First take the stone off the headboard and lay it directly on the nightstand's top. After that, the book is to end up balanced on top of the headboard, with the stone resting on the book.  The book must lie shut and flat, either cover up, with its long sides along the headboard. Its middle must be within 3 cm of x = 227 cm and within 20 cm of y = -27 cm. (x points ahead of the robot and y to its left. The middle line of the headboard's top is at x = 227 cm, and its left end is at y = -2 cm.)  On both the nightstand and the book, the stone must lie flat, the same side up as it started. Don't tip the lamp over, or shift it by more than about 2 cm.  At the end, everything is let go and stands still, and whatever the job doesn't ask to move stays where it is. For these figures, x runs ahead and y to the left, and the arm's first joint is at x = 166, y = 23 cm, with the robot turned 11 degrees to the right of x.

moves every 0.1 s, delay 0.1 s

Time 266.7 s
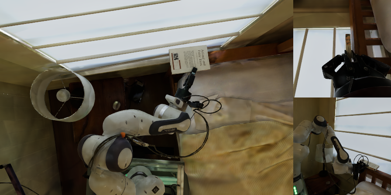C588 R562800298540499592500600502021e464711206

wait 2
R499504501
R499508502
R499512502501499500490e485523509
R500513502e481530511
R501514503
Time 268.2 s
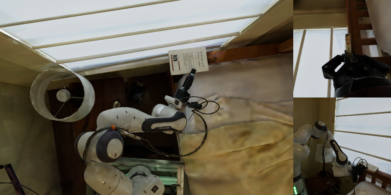C588 R561806297540498591499600503021e456723210

R500503505
R500502504
R500502503
R500502502
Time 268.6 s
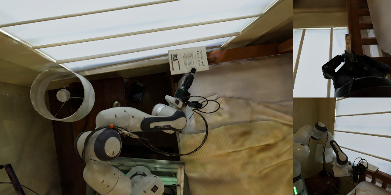C588 R561807298539498592499600503021e454726210

hold
hold
hold
hold
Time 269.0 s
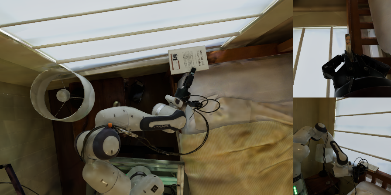C588 R561807299538497592500600503021e453727210

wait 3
R500500499500501501514e490510498
R499500499500501501509e486514497
R498500494499501500529
R496499490499500499523
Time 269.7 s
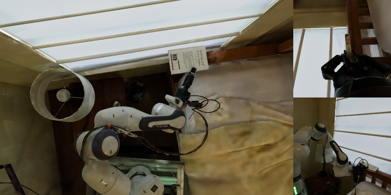C588 R561807299539498592498600503029e452728210

R494498478499499498518
R492497468500500498508e474512486
R488497458500502499500e470507479
R483497454499503499500
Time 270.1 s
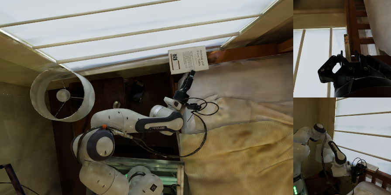C588 R560808294540499592498600502050e447730207

R478500455497507501500
R477503458495511503500
R476507463493517505500
R474510466492521506500
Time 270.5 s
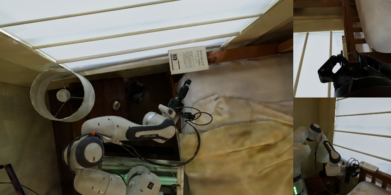C588 R555810282547503588495600499050e438729199

R473512468491523507505
R473513469490524508505
R476514470489524508507
R477514471488524508500
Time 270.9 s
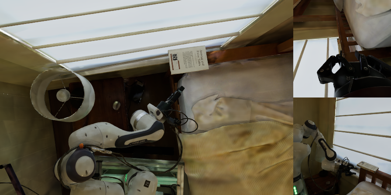C588 R546815273566513574487599494055e433722188

R477516472488524509500
R476518473488523510500e513469485
R475522475488520511505e518469490
R474525476488518512505
